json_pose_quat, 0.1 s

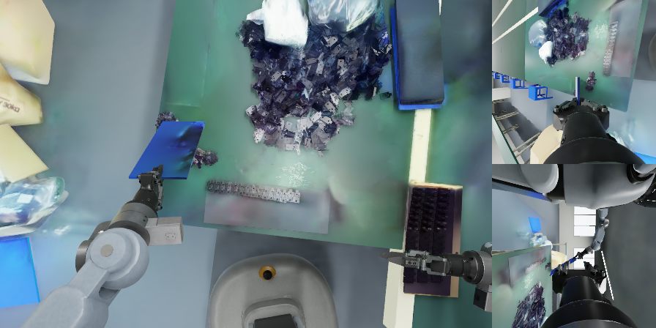R 313 -275 290, 27 96 0, 0 0 100, 45. L 599 203 265, 53 -10 -84, -83 14 -54, 7. Camera 526 9 1080, 6 -1 -100, -17 -99 0
{"right": {"position": [0.313, -0.275, 0.290], "rotation": [0.096, 0.099, 0.701, 0.700], "gripper": 0.045}, "left": {"position": [0.599, 0.203, 0.265], "rotation": [0.176, -0.619, 0.734, -0.217], "gripper": 0.007}}

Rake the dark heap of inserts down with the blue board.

{"right": {"position": [0.313, -0.275, 0.289], "gripper": 0.046}, "left": {"position": [0.648, 0.211, 0.270], "rotation": [0.210, -0.650, 0.695, -0.226], "gripper": 0.000}}
